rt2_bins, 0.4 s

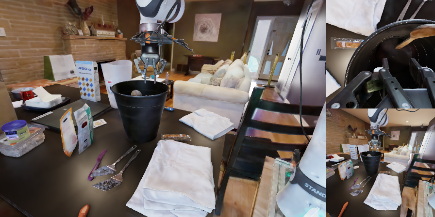R 608 -12 320, -7 9 -99, 73 69 1, 38. Camera 166 502 487, 53 -75 -40, -80 -59 4

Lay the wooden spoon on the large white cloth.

0 143 133 122 130 132 114 147
